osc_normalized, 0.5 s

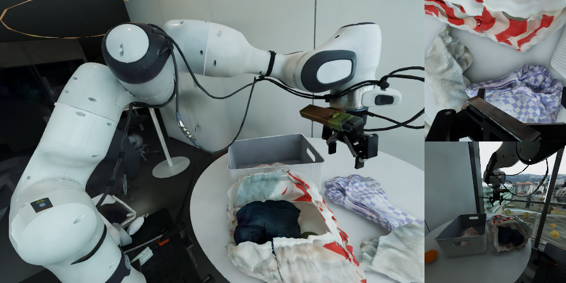R 694 -162 236, 1 -1 -100, 33 94 -1, 88. Camera 190 -397 564, 37 84 -39, 86 -47 -20

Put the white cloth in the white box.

[0.001, -0.362, -0.003, 0.003, 0.000, 0.045, -0.99]
